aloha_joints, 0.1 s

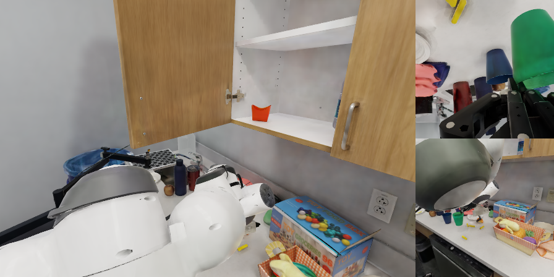R joints -53 55 71 -119 -1 136 -82, 524 276 152, -22 74 -64, -98 -13 18, 4. Camera 248 -382 700, 36 88 -30, 93 -37 0
[-0.931, 0.964, 1.245, -2.077, -0.023, 2.377, -1.440, 0.04]

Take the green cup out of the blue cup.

[-0.920, 0.985, 1.214, -2.095, -0.030, 2.403, -1.471, 0.00]
